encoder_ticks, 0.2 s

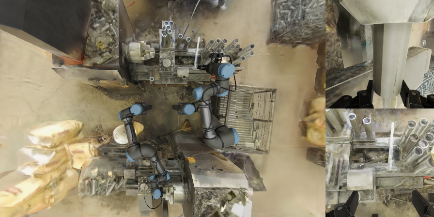R joints -74 -55 -111 -79 82 15, 372 -351 1329, 46 -3 -89, -2 -100 2, 87. L joints 114 -155 -38 -43 64 -68, -1003 116 1034, -65 18 -74, -75 3 66, 45. Camera 51 10 2105, -4 -1 -100, 0 -100 1
1207,1426,781,1146,2982,2220,87,3341,286,1614,1557,2772,1271,45

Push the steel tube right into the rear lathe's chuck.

1207,1426,781,1146,2982,2220,87,3358,284,1635,1531,2763,1287,6
